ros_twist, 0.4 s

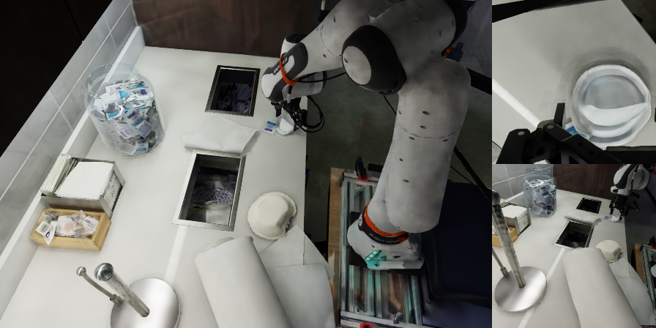R 304 -370 20, -1 0 -100, -78 62 0, 88. Camera 290 490 917, 11 -58 -81, -98 -19 0

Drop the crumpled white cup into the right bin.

twist: {linear: {x: -0.001, y: 0.000, z: -0.001}, angular: {x: 0.00, y: 0.00, z: 0.00}}
gripper: {position: 0.084}
